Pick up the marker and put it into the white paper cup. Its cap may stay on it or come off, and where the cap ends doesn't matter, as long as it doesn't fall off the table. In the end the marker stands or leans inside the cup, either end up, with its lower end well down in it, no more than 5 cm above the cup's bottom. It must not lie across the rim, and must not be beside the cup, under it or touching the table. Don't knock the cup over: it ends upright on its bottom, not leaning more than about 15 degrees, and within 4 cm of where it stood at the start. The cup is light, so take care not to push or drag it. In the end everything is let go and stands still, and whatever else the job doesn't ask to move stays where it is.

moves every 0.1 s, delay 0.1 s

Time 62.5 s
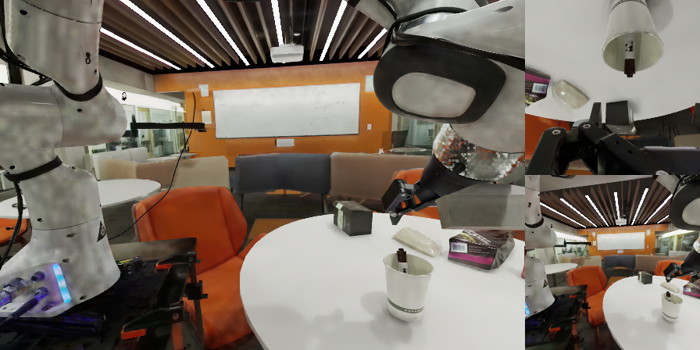C511 R564546362507577564401499511088e455441341

hold
hold
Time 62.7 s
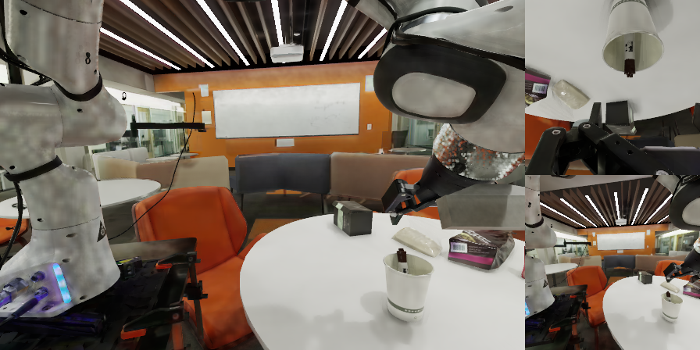C511 R564546362507577564401499511088e455441341

done
